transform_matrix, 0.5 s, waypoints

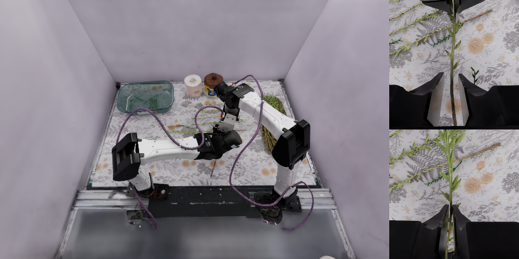R 337 -66 146, 37 -11 -92, -24 -97 1, 6. L 233 -31 152, 79 -22 -57, -29 -96 -2, 22. Camera -145 41 850, 51 7 -86, 9 -100 -3
right matrix: 0.896 -0.242 0.372 0.337 -0.218 -0.970 -0.105 -0.066 0.387 0.013 -0.922 0.146; gripper: 0.006
left matrix: 0.540 -0.285 0.792 0.233 -0.182 -0.958 -0.221 -0.031 0.822 -0.025 -0.569 0.152; gripper: 0.022

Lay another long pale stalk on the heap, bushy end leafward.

right matrix: 0.896 -0.242 0.372 0.337 -0.218 -0.970 -0.106 -0.066 0.386 0.014 -0.922 0.146; gripper: 0.000
left matrix: 0.534 -0.333 0.777 0.210 -0.205 -0.943 -0.263 -0.048 0.820 -0.019 -0.572 0.169; gripper: 0.023
